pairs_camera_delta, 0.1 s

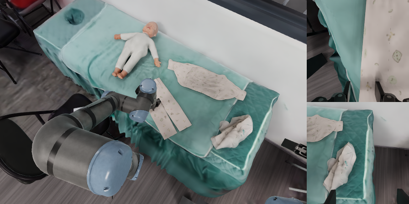R 496 162 586, 23 0 97, 87 45 -20, 88. L -22 52 1045, 0 40 91, 89 -42 18, 40. Camera 1004, 0 -40 -92

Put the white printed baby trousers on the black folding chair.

L: position x=-1 y=+2 z=+4 rotation rx=+0.0 ry=+0.1 rz=-0.1 grip=-1
